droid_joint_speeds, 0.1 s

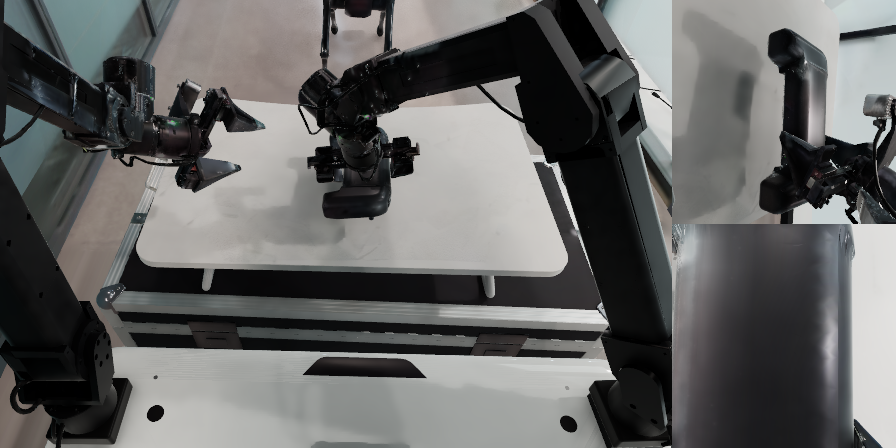R joints 42 126 94 -41 25 40, 389 -22 73, 42 -14 -90, -1 -99 15, 79. L joints 0 94 46 4 48 -39, 373 169 145, 45 -75 -49, 7 -51 86, 88. Camera -198 33 619, 66 -1 -75, 1 -100 1

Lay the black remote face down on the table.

[0.04, 0.19, 0.15, -0.14, 0.12, 0.01, 0.56, 0.00, 0.00, 0.00, 0.00, 0.00, 0.00, 0.00]
